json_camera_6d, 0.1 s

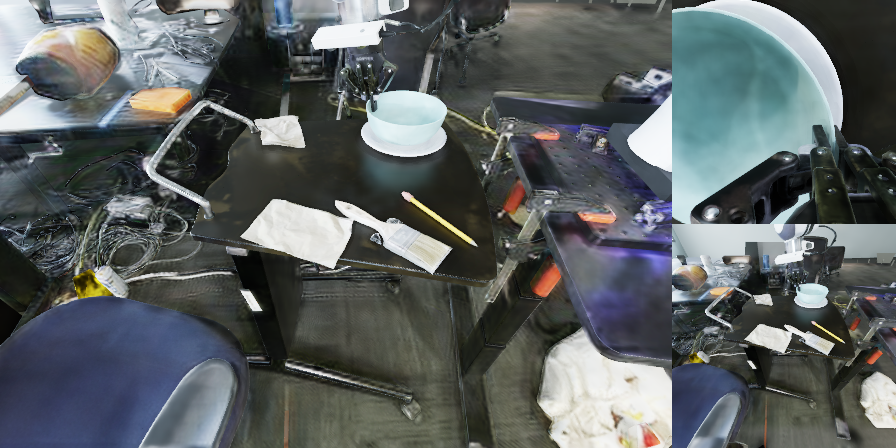R 82 -269 741, 18 76 62, -85 -20 49, 7. Camera 386, -1 -71 -70
{"arm": {"position": [0.082, -0.269, 0.741], "rotation": [-0.493, 0.615, -0.615, -0.851, -0.197, 0.486], "gripper": 0.007}}

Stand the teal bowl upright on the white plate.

{"arm": {"position": [0.082, -0.268, 0.739], "rotation": [-0.495, 0.614, -0.615, -0.851, -0.199, 0.486], "gripper": 0.004}}
